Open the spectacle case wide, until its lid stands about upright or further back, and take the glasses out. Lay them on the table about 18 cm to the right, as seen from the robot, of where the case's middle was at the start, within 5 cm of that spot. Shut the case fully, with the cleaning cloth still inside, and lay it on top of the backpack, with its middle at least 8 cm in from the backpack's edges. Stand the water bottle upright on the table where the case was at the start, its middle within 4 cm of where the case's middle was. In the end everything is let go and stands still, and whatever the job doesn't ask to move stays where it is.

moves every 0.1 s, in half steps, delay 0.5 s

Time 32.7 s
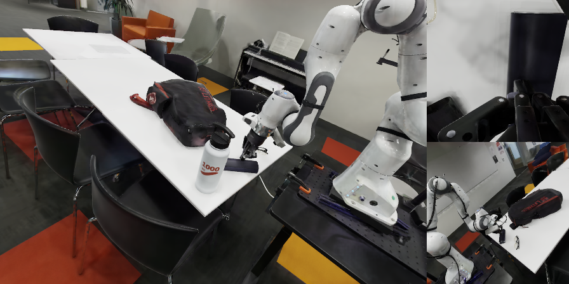C534 R567642437489599510514512402001e608479411

R509500496500506502540
R509500498500506502540
R509500496500504500540
R505498495500502500540
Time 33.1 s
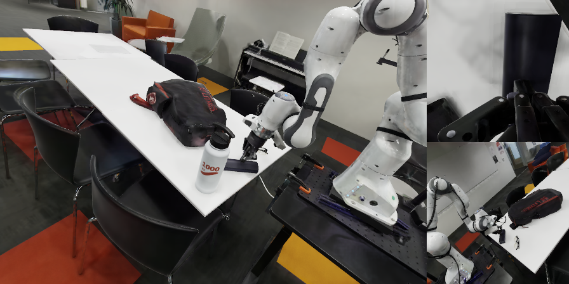C534 R567643435489599510514512402001e607480410

R501498496500500500540
R498498498500498500540
R500498500500498500540
R500498502500498500535
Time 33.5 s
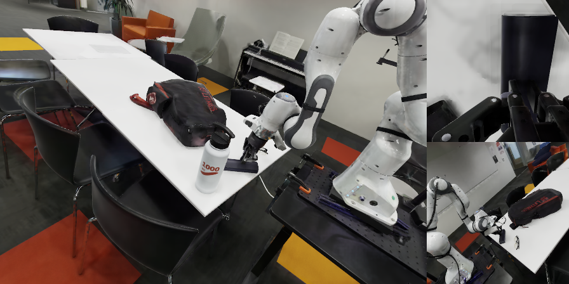C534 R568643435489599511511512401017e606480410

R500498502500498500526
R500498502500498500517
R500498502500498500508
hold
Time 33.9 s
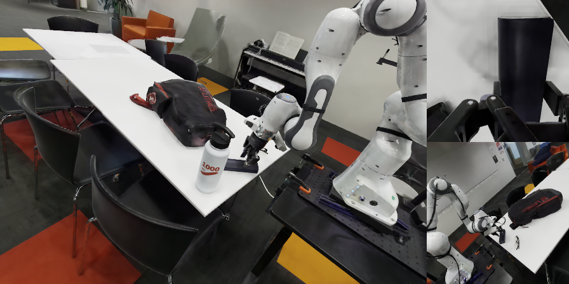C534 R568643434489599511510512401053e606480409

hold
hold
hold
hold
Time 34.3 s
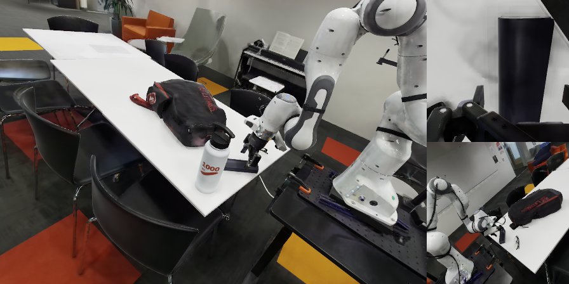C534 R568643434489599511511512401084e606480409

hold
hold
hold
hold
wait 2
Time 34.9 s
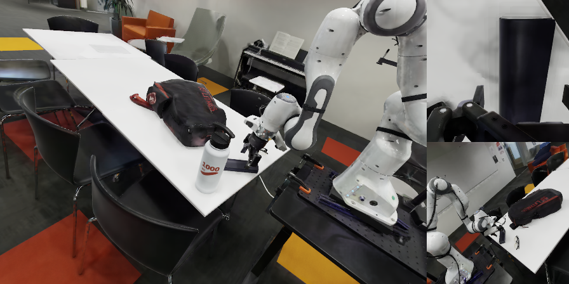C534 R568643434489599511512512401084e606480409

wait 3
R496510497
R491520496
R491522496
R492530500
R493536503
R495540505
R495538505
R494538507
R492538507
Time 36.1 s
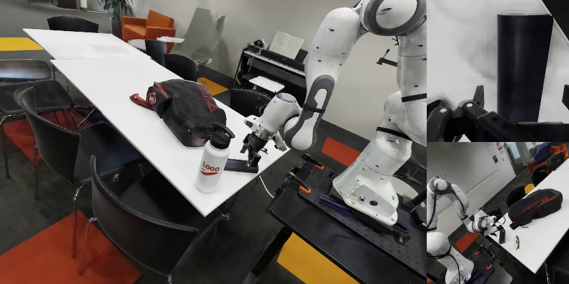C534 R568643433488599510512512401084e606480409

R492540507
R493538505
R495534505
R495528505
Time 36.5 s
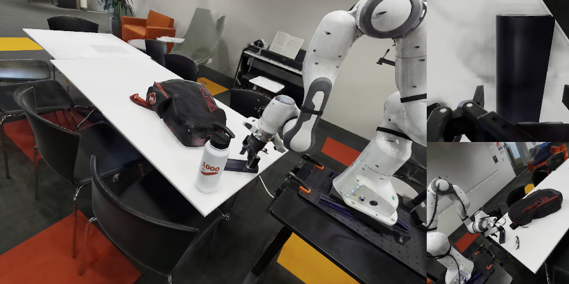C534 R568646433489599510512512401084e604482410

R495522505
R495520503
R495518503502502500460
R496518501502502500460
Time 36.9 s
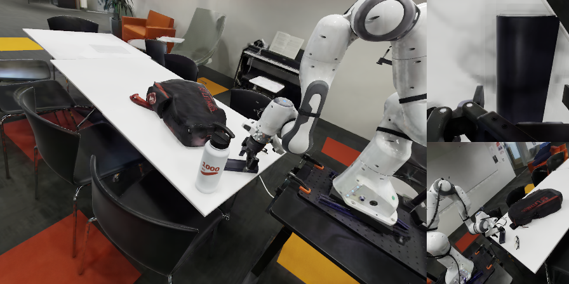C534 R568648434489599510512512401084e603485410

R496514501500500500460
R496508499500500500469
R498502500500500500479
R498502500500500500481
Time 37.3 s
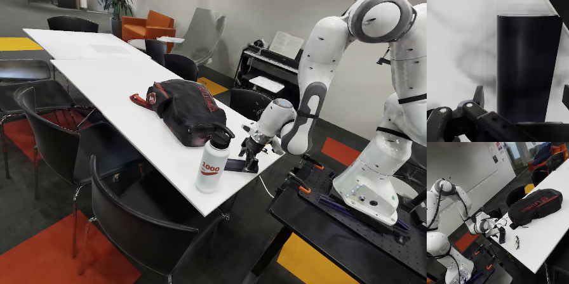C534 R567649434489599510512512401083e602486411

R498502500500500500481
R498502500500500500481
hold
hold
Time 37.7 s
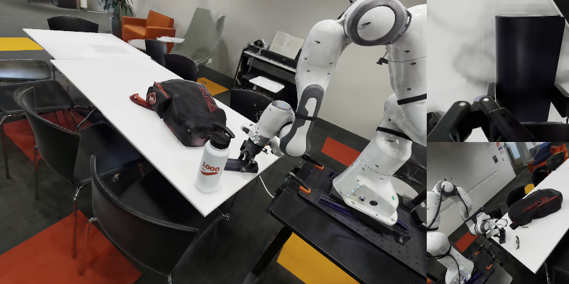C534 R567651434488599511511512401060e600488411

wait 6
R498476500
R498448500
R498404500
R500362498
R511330496496500499490
R522358492
R531352490492498498490
R527352499490496498490
R518342514492494500490
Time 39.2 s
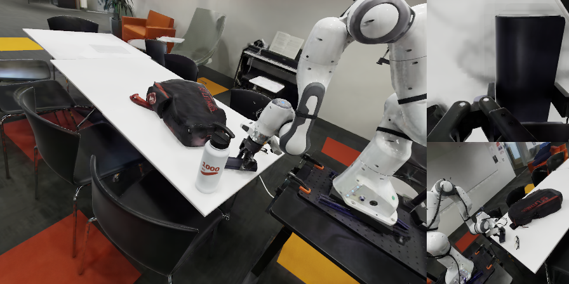C534 R565648435487599511511513401060e603485410

R498346549498496500490
R485358572507498497490
R474398576507498495490
R463432572507498495490
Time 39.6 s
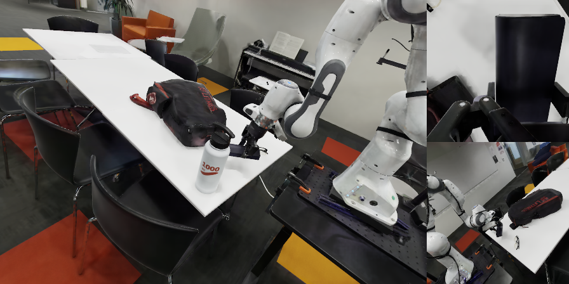C534 R562630435485599509510510401060e618470409

R459458571505498495490
R456478573
R451492578501498496490
R448500583
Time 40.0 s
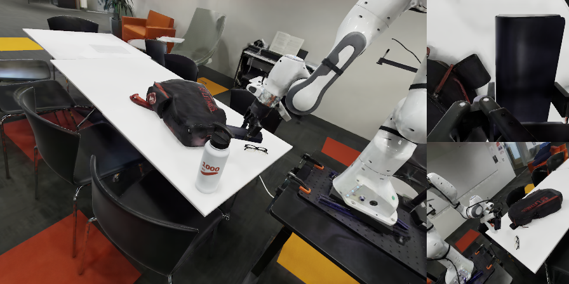C534 R558611442483598507510509401060e634461410

R447504587498498498490
R445504587
R442504584496498497490
R441502580
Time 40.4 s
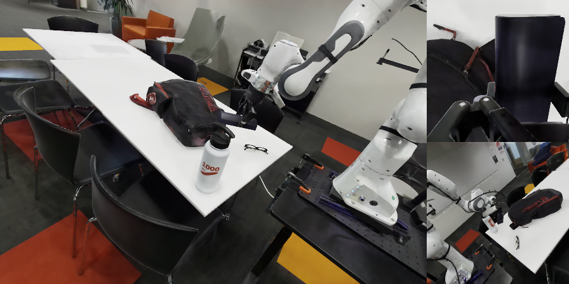C534 R550603452482598510509512401060e635461411

R439500579496498499490
R437498579
R439498579496498499490
R439498579496498499490
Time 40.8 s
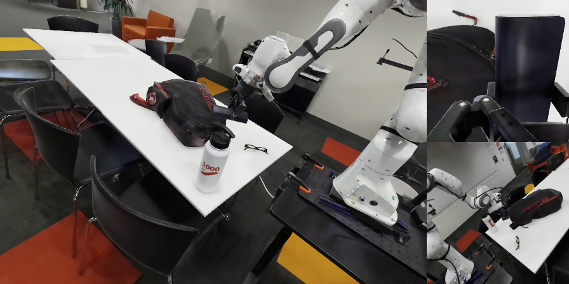C534 R542604464481598510509512401060e630465417

R439498579
R436498581496496499490
R436498581496496499490
R436498581496496501490
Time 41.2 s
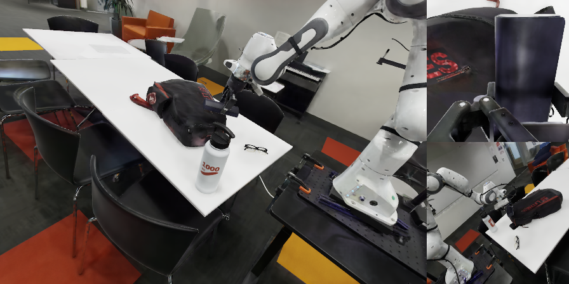C534 R532604476479597510509512401060e625471424

R439506575
R447512567
R456514556
R467520540496498499490
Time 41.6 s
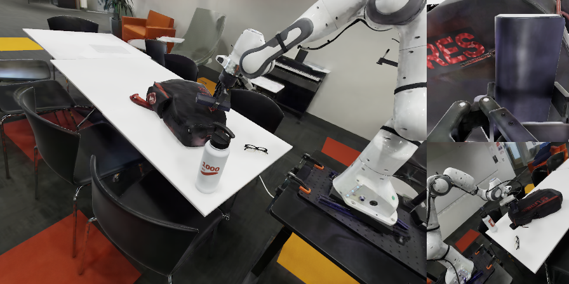C534 R523605487477597509509511401060e621478430

R480522528
R488520520
R495512513
R498506510
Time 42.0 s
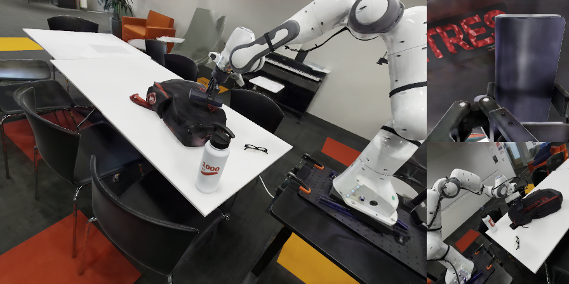C534 R515606497476597508509511401060e617487436

R499502506
R501504506
R503506505
R503506505
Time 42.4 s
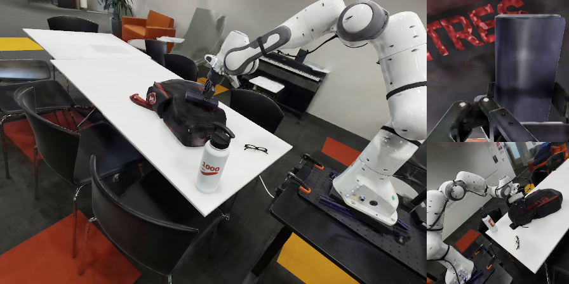C534 R511611501475596508508510401060e614493439

R503502505
R503496505
R503496505
R503494505
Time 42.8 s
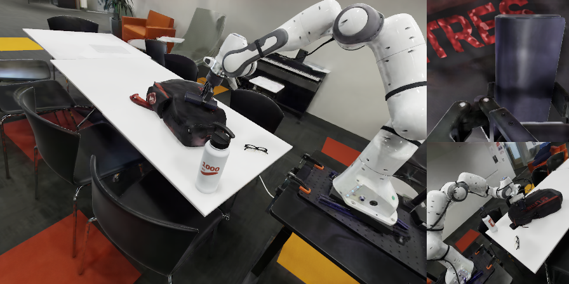C534 R510614502475597507508509401060e613495440

R503494505
R503494505
R505494505
R505496503
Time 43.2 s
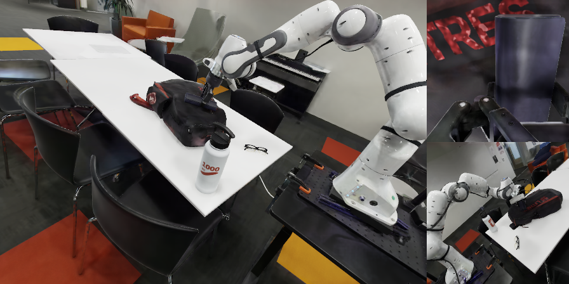C534 R510615502475597507508509401060e612496441

R506496501
R506498501
R504498501
R504498501
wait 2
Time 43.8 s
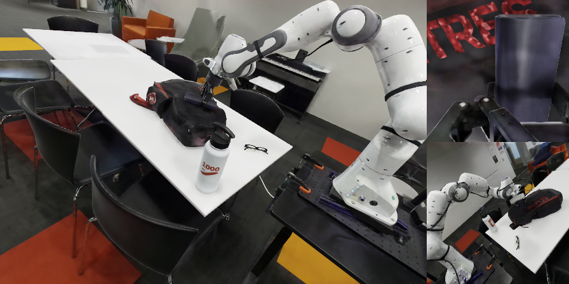C534 R510615502475597507509509401060e612496441

R502498498502500498521
R502498498502500498521
R502498498502500498521
R502498498500500500513
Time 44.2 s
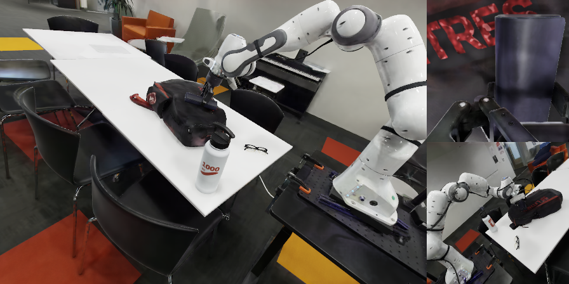C534 R510615502476597506510509401060e612496441

hold
hold
hold
hold
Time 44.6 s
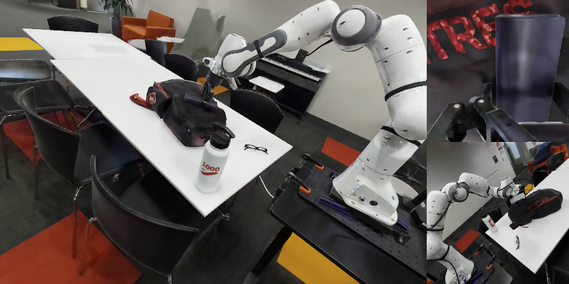C534 R511615502476597507510509401072e612496441

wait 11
R507476497
R511450496
R521414480500504500485
R530388463498506498485
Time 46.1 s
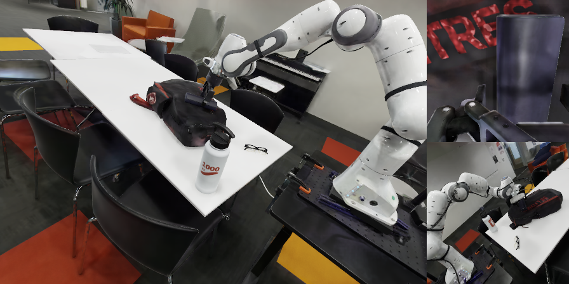C534 R511615502476597507510509401080e613496441

R531400437497510495487
R530420414495514495500
R528446404495516495500
R525462399495518495500
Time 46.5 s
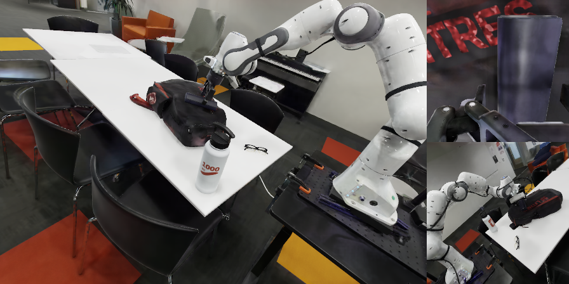C534 R511611503476597507510510401079e614494440

R523468399495520495500
R522468404497520495500
R521466408497522495500
R520464412497522495500
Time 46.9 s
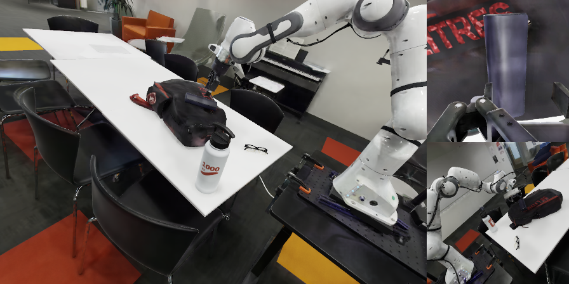C534 R514597496477597508505509401065e619483434

R520464414499520496500
R520464414499520494500
R518462412499520494500
R518462414499520494500
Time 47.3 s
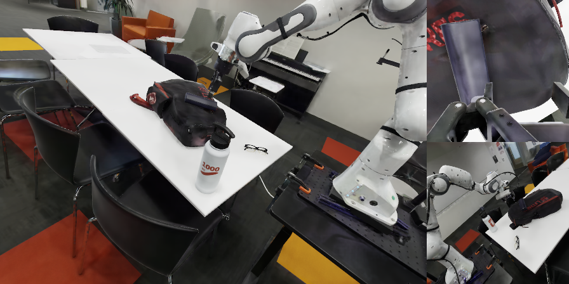C534 R517593480480598506497506400065e622475426

R518462416499520494500
R517462418499520494500
R515462419499520496500
R513462417501520496500
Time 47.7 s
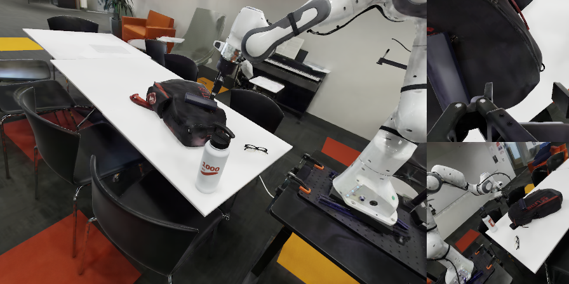C534 R519588466483598506487504401065e625469418

R514462415501520496500
R512462413499520496500
R510464410499520496487
R510466410499522496487
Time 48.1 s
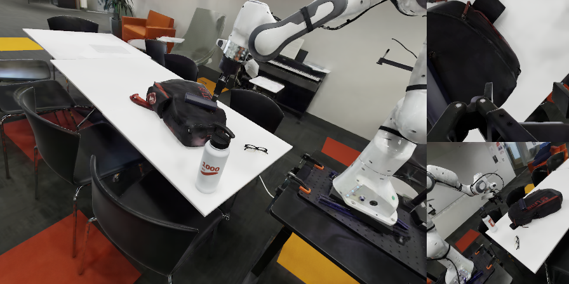C534 R521584452486599505477502403065e629464411

R508470412499524496489
R509474410497526493500
R507478409497526493500
R505480409497528495500
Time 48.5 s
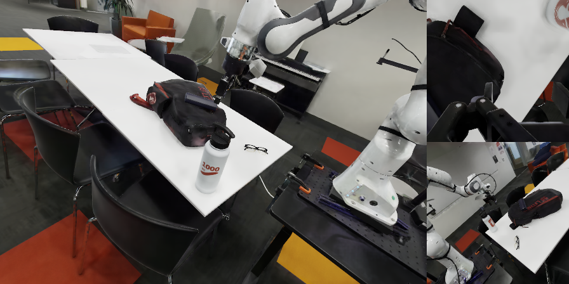C534 R524579438489599505467501406064e633461405

R504484411497528495500
R503488417495526495500
R501490429495524495500
R496490440495520497500
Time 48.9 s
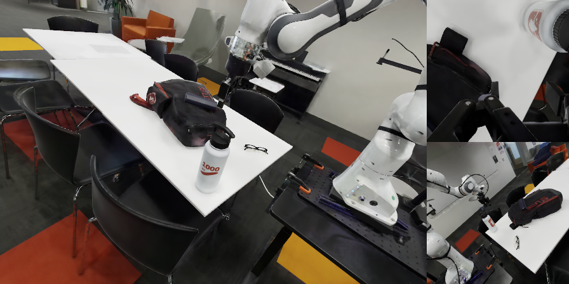C534 R526576424493600504456501410052e636459400

R494490450494518499500
R492490458496514499500
R492490461496512499500
R491490465496510499500
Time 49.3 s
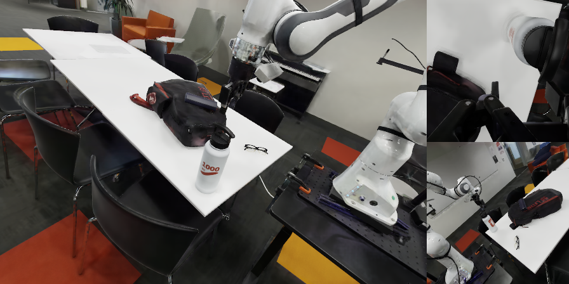C534 R529575411497600503444501417052e638458397

R490490467496510499500
R490490469496508499500
R490490469496508499500
R490488471496508501500
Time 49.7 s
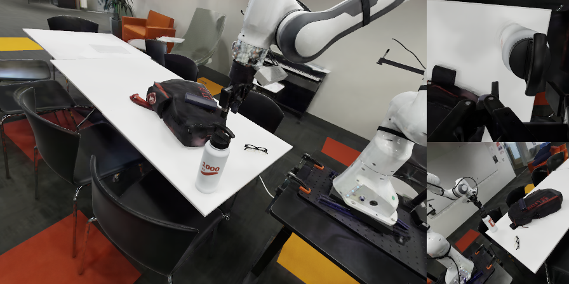C534 R530575405499600502438501422052e638457396

R489488475496506501500
R488488481
R489488485
R488490487
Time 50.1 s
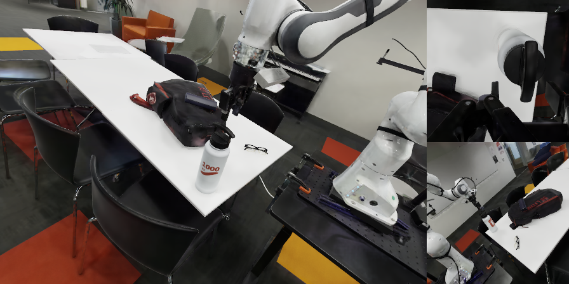C534 R530575402500600502434502425052e638457395

R488490487
R488490487
R488490489
R489492494
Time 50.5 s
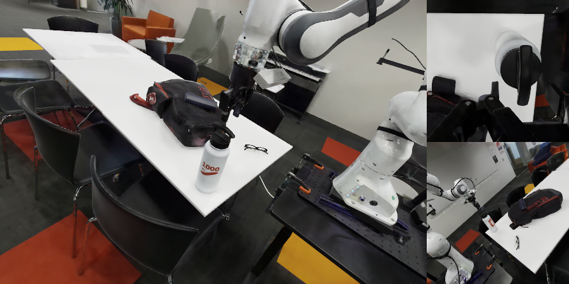C534 R531575400501600502433502426052e639457395

R491494496
R492496498
R494500501
R496502501
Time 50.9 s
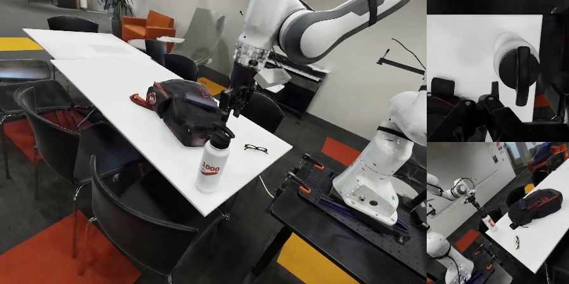C534 R530575399500600501432501426052e639457395

R498504502
R498506502
R498506502
R498506502
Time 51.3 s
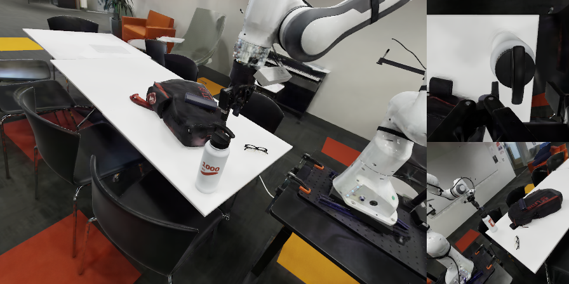C534 R530573398500600500432500426052e639457394

R498504502
R496502501
R496502501
hold
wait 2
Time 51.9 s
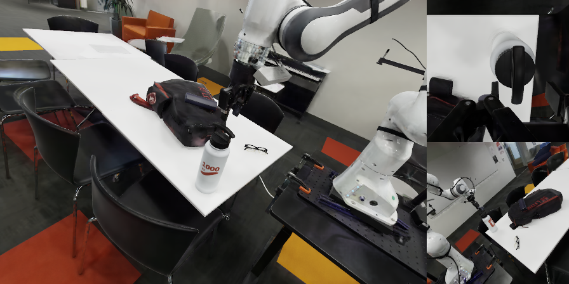C534 R530573398500600500432500427052e639457394

hold
hold
R498520502
R498536502
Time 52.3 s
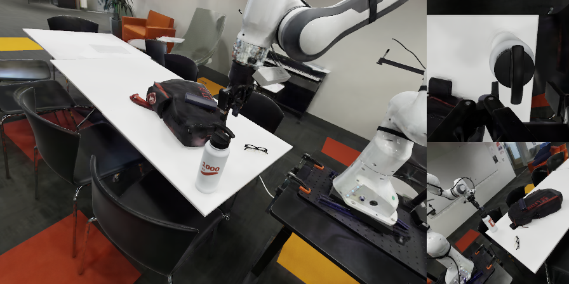C534 R529574398500600500432500427052e638458395

R496540501
R493544503
R493540505
R495536505
R497528505
R499524506503498505500
R499522506503498505500
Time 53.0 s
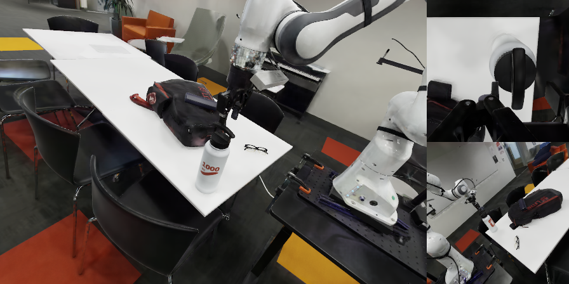C534 R529577398502600499432500427052e636458396

R501524506505498505500
R501526506505498505500
R501526506505498505500
R501520506503498505500
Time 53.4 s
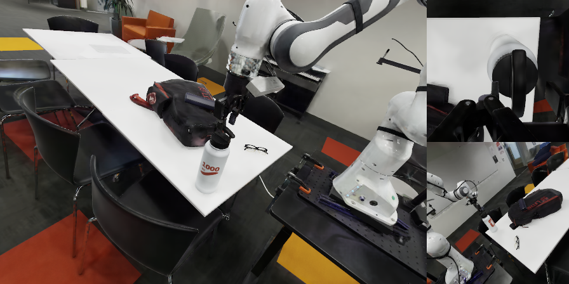C534 R529582398502600498432500427052e633459397

R501512506503498505500
R503508507505498505500
R501504504505498505500
R501504504505498505460
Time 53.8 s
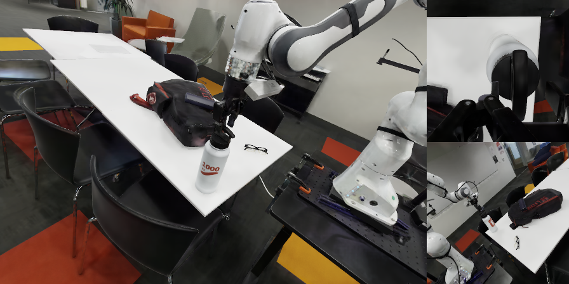C534 R528585398502600498432500427052e632460397

R501504504503498505460
R504504503504498503460
R505502503502500502460
R504500501502500502470
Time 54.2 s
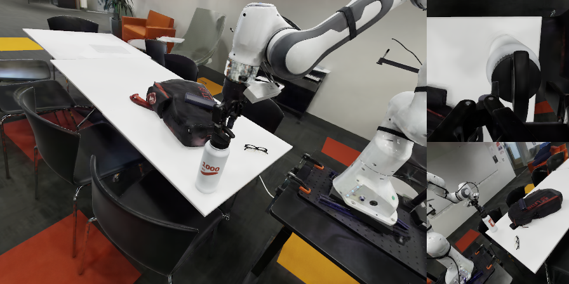C534 R528586398502600498432500427052e631461398

R504496501502500500480
R504496501502500500483
R502496500500500500483
R502496500500500500483
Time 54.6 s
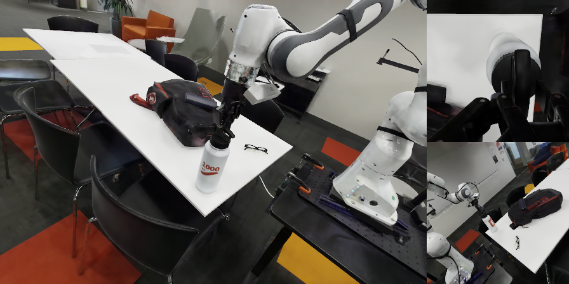C534 R528587398501600499432500426026e631461398

R502496500
R502496500
R502496500
R502496500
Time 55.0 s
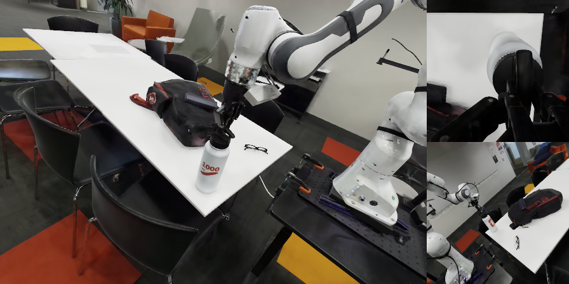C534 R528587399500600500432500426017e631460397

R502496500
R502496500
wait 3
R498496500
R498496500
R498496500
R500470502
R502442502
R522436523
R540438541
R556450555
R569470563
R574482566
R576490567
R556490546
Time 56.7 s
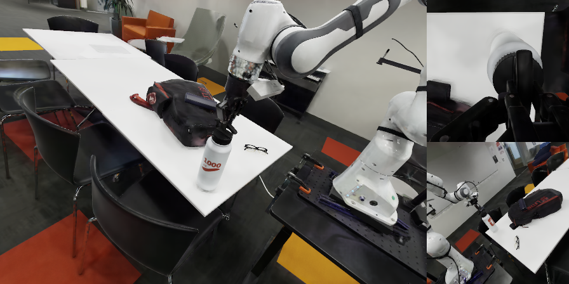C534 R530582401500600501432501427017e635459397

R552490546
R551488547
R556488557497496504490
R542488545497496505490
